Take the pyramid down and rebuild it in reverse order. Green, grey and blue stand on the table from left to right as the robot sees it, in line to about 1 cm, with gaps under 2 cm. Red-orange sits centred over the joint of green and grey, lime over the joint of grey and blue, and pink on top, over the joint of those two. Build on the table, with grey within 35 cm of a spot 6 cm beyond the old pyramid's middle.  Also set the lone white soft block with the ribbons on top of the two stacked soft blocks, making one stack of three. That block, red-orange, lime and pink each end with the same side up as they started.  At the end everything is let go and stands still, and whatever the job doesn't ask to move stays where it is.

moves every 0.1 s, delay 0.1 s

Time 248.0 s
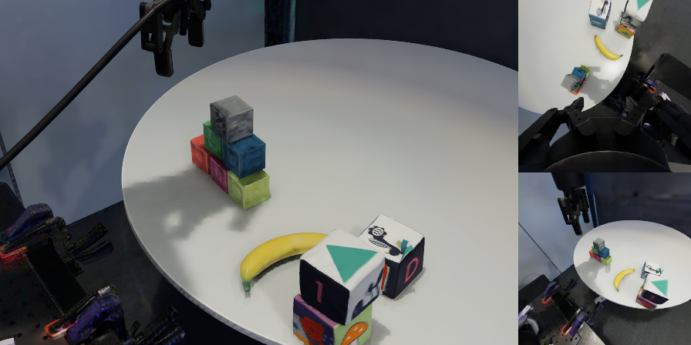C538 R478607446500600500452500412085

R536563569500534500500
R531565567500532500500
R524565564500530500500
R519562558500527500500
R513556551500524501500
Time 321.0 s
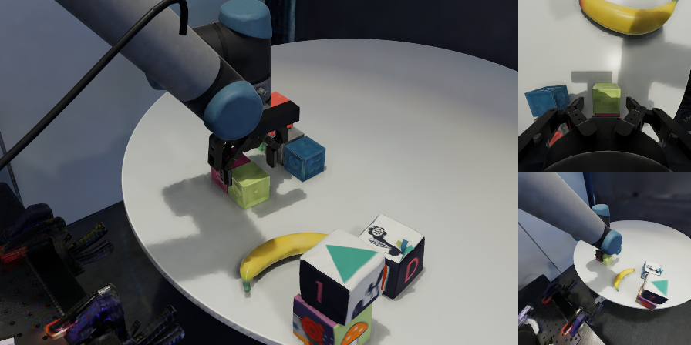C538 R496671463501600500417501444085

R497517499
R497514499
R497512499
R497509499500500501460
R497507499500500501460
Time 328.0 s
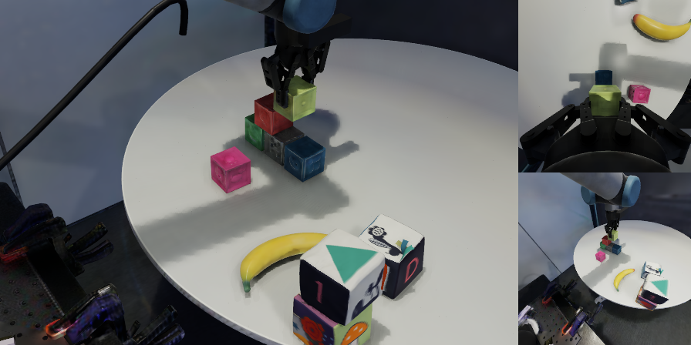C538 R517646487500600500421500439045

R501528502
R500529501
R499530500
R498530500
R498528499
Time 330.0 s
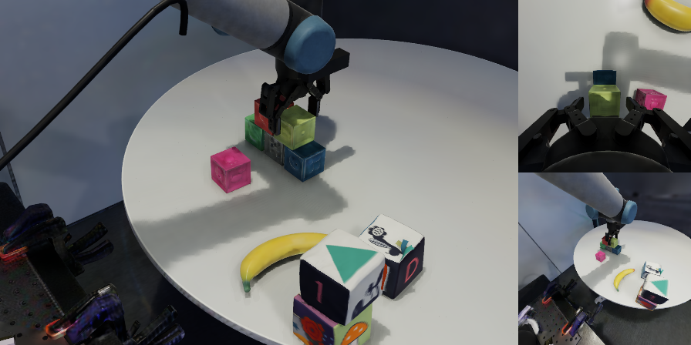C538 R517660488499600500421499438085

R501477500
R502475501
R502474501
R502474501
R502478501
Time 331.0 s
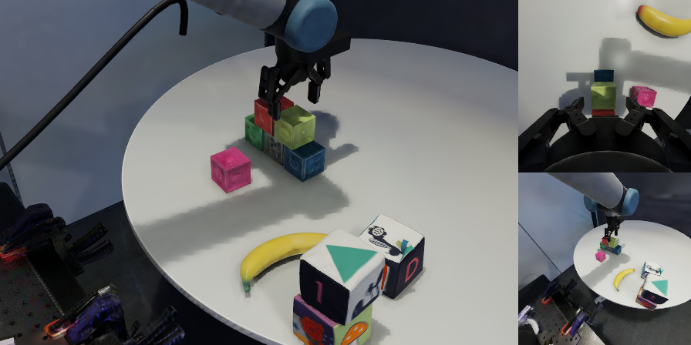C538 R517652488499600500421499438085

R501497501
hold
hold
R500502500
R500502499
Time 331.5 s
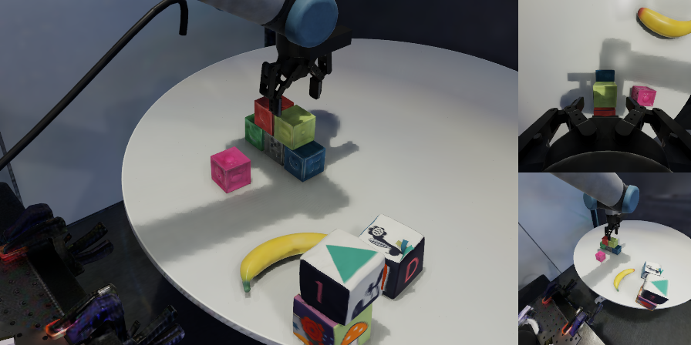C538 R517651488500600500421500438085

R500502499
R500502499
R500502500
R500502500
R499502499
R493503497
R477504489500502500500
R455505479500504500500
R433505468500505500500
R417506461500506500500
R414507459500506500500
R426506464500505500500
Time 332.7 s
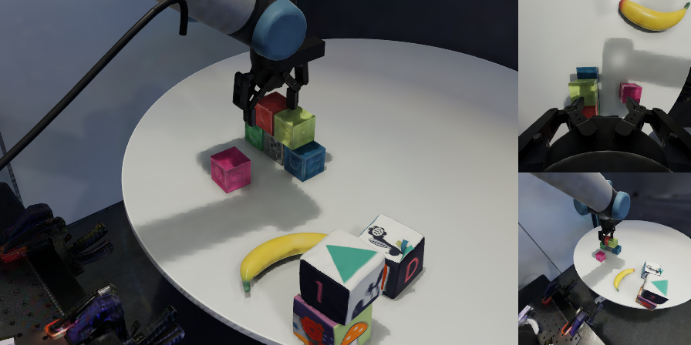C538 R501653480500600500419500442085

R447504474500504500500
R467502484
R482500492
R491499497
R495498499
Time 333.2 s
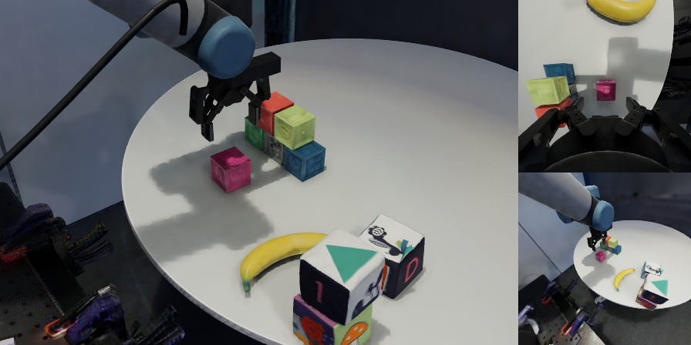C538 R488654473499600500417499445085

R498498500
hold
hold
hold
hold
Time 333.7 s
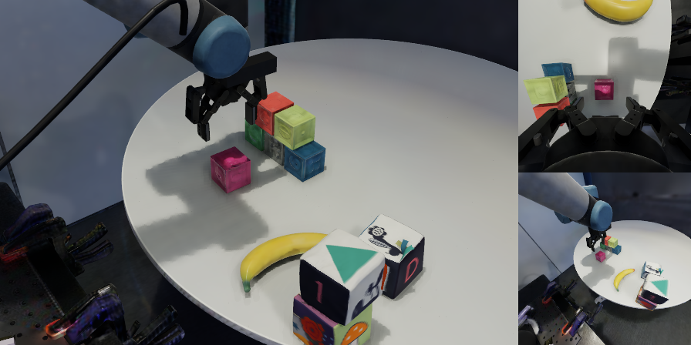C538 R487654473500600500417500445085

hold
R501506501
R501512501
R501519501
R500523500
R500526500
R499528499
R499528499
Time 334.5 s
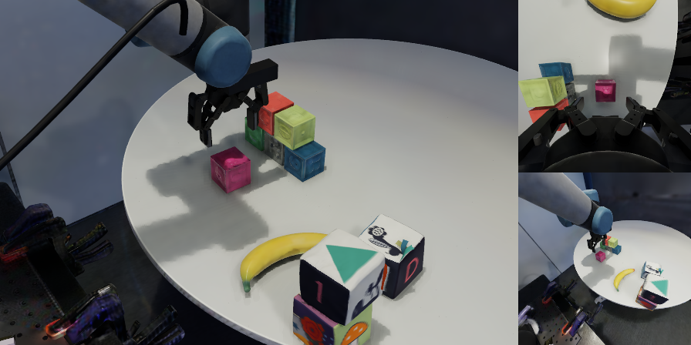C538 R488659474500600500417500445085

R498529499
R498529499
R498529499
R498529499
R498528499
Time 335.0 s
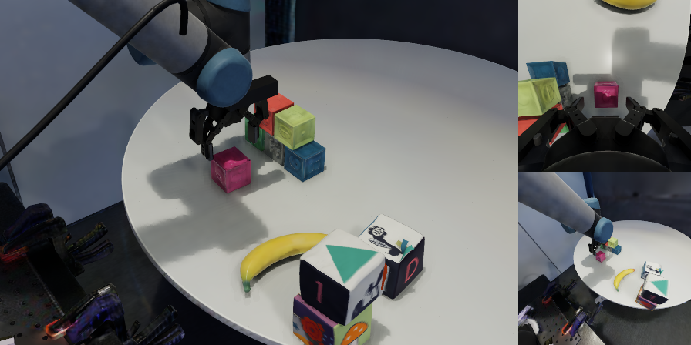C538 R488666474500600500417500445085

R498524499
R498522498
R498521498
R498518498
R498516498
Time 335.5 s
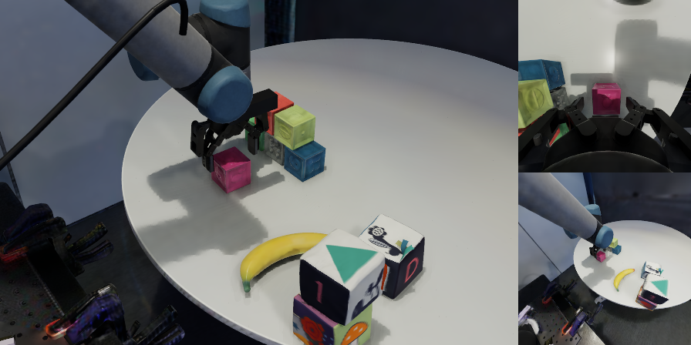C538 R488672474500600500417500445085

R498513498
R498511498
R498508498500500500460
R498507499500500500460
R498505499500500500460
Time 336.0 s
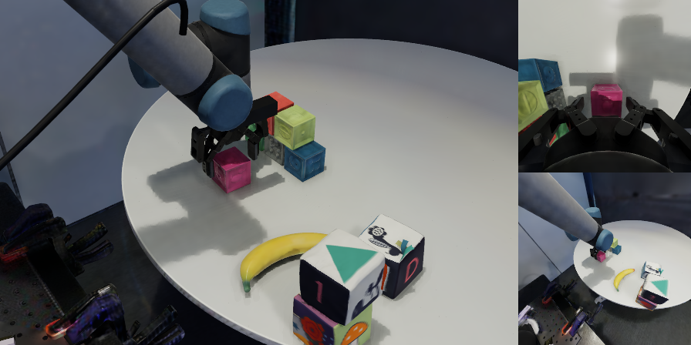C538 R488674474500600500417501445085

R498505499
R498504499499500501460
R498503499499500501460
R499502499499500501460
R498499498499500501460
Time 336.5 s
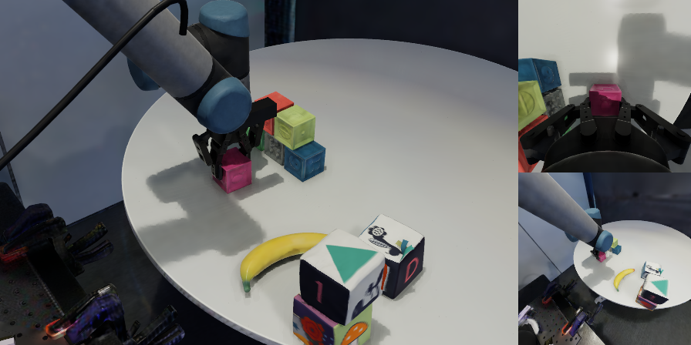C538 R488675474500600500417501445045

R498496498499500501460
R498497498499500501460
R499497498
R499497499
R500497499
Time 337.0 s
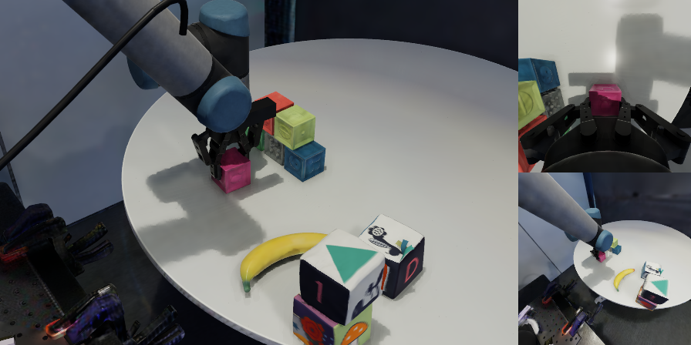C538 R487675474500600500417500445045

R500497499
R500491499
R501485499
R501479500
R501475500
R502472501
R503471501
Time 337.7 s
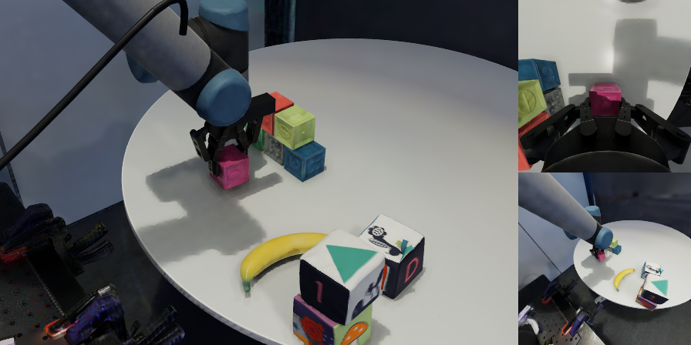C538 R487671473499600499417499445045

R503476501
R503481501
R503486501
R503490501
R503493501
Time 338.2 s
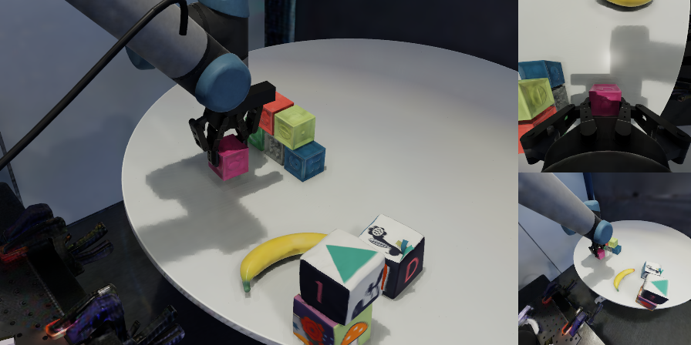C538 R487666473499600499417499445045

R503496501
R502498501
hold
hold
R500502500
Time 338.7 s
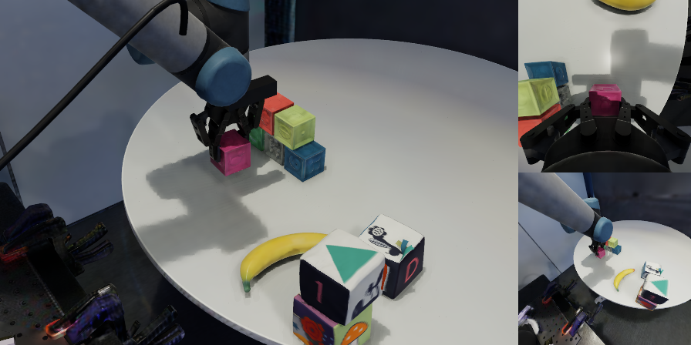C538 R488665473500600500417500445045

R499502499
R499502499
R499502499
R499502499
R499502499
R499502499
R499496499
R499490500
R500484500
R500478501
R501474501
R502472502
R502471502
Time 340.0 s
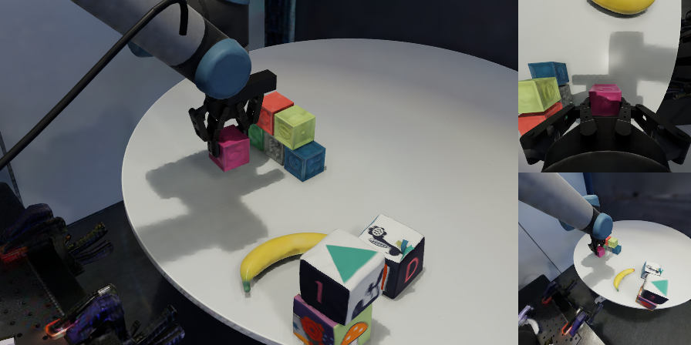C538 R487660473499600499417499445046

R502472502
R504472503
R505473504
R507474506
R509474508
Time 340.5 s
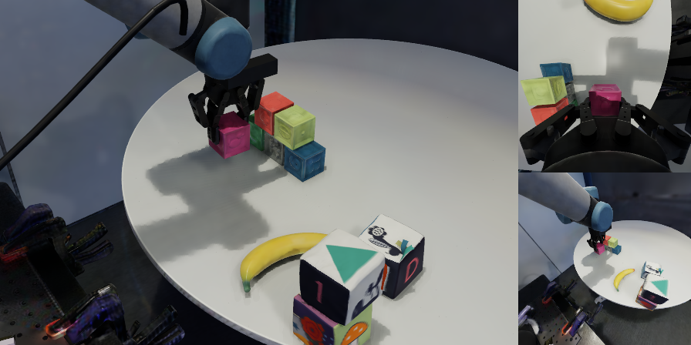C538 R488654473499600499417499445046

R512476510501499499490
R514478512
R515481514
R517484516501498499490
R517487517
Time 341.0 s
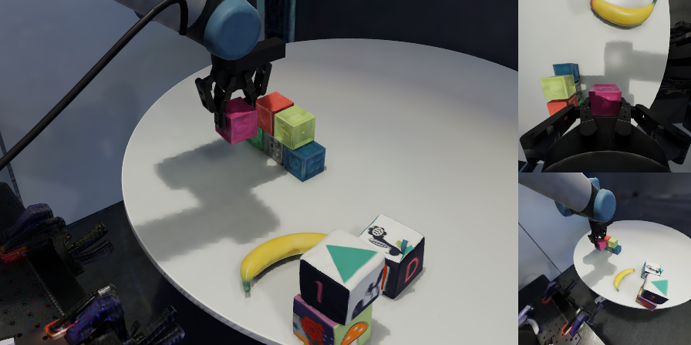C538 R491648476500600500417499444046

R517489517
R517490517501498500490
R518491517500497500490
R518492517
R518493518
